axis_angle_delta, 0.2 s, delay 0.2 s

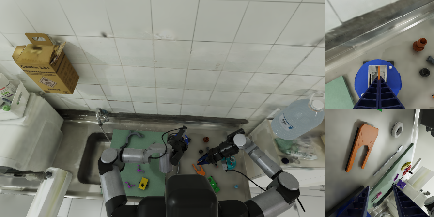R 284 -160 78, -28 72 -63, -65 34 68, 43. L 420 -62 127, 60 -40 -69, -56 -83 -1, 3. Camera 58 50 1170, 48 0 -88, -2 -100 -1

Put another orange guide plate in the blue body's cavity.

right position: 0.0 0.0 0.0; gripper: 4.2
left position: 0.0 0.0 -1.1; rotation: -0.46 0.76 0.46 0.2; gripper: 0.0
